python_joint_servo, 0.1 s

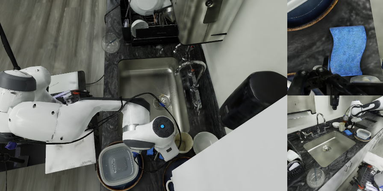R joints 101 -42 -125 -98 -37 119 13, 556 -356 74, 1 2 -100, 43 90 2, 87. Camera 464 -521 974, 8 44 -89, 98 -20 -1
arm.servo_j([1.766, -0.726, -2.173, -1.713, -0.650, 2.084, 0.229])
arm.gripper.move(0.087)

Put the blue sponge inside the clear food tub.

arm.servo_j([1.776, -0.743, -2.191, -1.717, -0.671, 2.101, 0.239])
